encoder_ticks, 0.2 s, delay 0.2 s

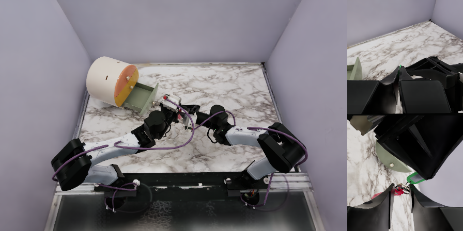R joints 39 87 31 52 -29 -54, 297 4 190, 39 92 -6, 58 -20 79, 29. L joints -56 73 38 34 -25 0, 289 16 250, 87 -50 -2, -50 -87 -1, 2. Camera -173 44 954, 50 -1 -87, -2 -100 0
2487,3034,2401,2645,1719,1433,29,1409,2883,2480,2435,1760,2051,2

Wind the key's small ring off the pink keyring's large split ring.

2491,3030,2403,2635,1704,1437,21,1409,2883,2480,2435,1760,2051,0
